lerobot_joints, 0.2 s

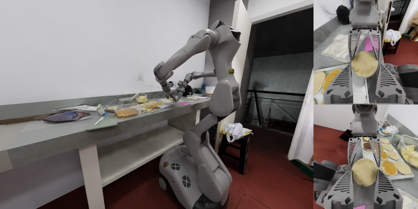R joints -39 -60 -52 -111 17 -17 52, 443 -28 82, 7 68 -73, 98 9 18, 93. L joints 53 54 39 -122 -11 34 -47, 438 10 75, 19 -66 -73, -98 -9 -17, 107. Camera -410 910 300, 76 -61 -22, -63 -78 0
{"right_j1.pos": -39.1, "right_j2.pos": -60.1, "right_j3.pos": -51.7, "right_j4.pos": -111.0, "right_j5.pos": 16.7, "right_j6.pos": -17.1, "right_j7.pos": 52.5, "right_grip.pos": 78, "left_j1.pos": 53.0, "left_j2.pos": 54.0, "left_j3.pos": 39.0, "left_j4.pos": -121.5, "left_j5.pos": -10.9, "left_j6.pos": 34.5, "left_j7.pos": -47.2, "left_grip.pos": 89}

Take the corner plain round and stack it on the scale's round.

{"right_j1.pos": -39.1, "right_j2.pos": -60.1, "right_j3.pos": -51.7, "right_j4.pos": -111.0, "right_j5.pos": 16.7, "right_j6.pos": -17.1, "right_j7.pos": 52.5, "right_grip.pos": 76, "left_j1.pos": 52.5, "left_j2.pos": 53.5, "left_j3.pos": 39.4, "left_j4.pos": -121.0, "left_j5.pos": -10.7, "left_j6.pos": 34.6, "left_j7.pos": -47.3, "left_grip.pos": 89}
